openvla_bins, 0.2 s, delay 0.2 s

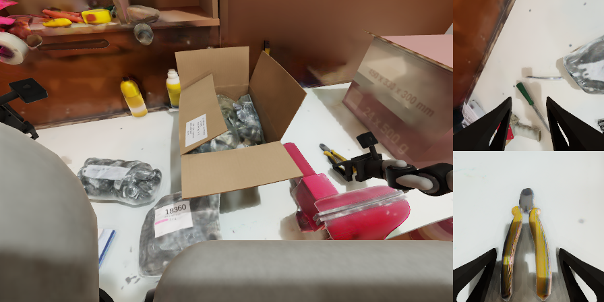R 419 45 653, -27 -6 96, 94 -26 24, 81. L -491 -51 451, -23 16 96, 72 69 5, 45. Base. Camera 517, 0 -70 -72

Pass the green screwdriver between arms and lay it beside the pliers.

128 128 128 128 128 128 234 108 147 131 134 122 110 130 128 128 128
